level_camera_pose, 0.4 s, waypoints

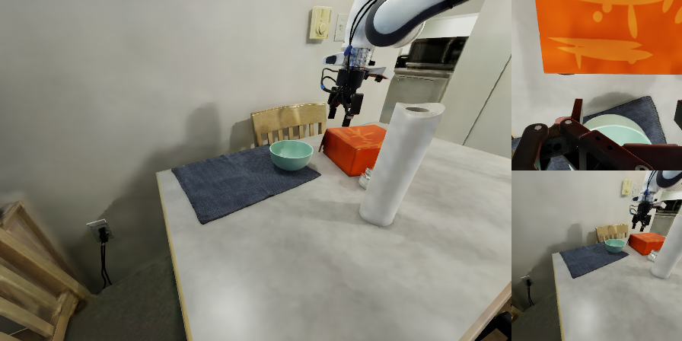R 275 217 676, -8 100 -2, 17 0 -99, 88. Camera 373, -1 51 86, 100 2 0
R569554419492600498517500401088

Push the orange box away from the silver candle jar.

R568561419492600499517500402088
